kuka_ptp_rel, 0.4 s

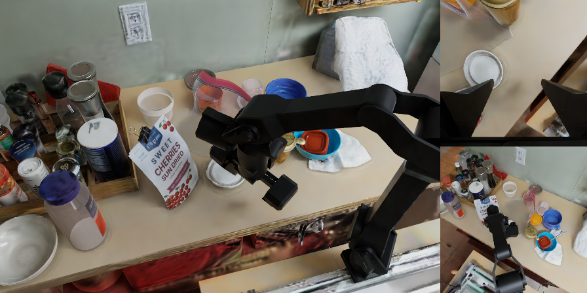R joints 46 90 56 -54 11 103, 207 170 59, 17 -11 -98, -84 -54 -8, 85. Camera -194 347 712, 62 -16 -77, -25 -97 0

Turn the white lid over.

PTP_REL {A1 0.82, A2 -5.51, A3 -4.16, A4 1.89, A5 0.76, A6 -6.41}
GRIP(85.6)
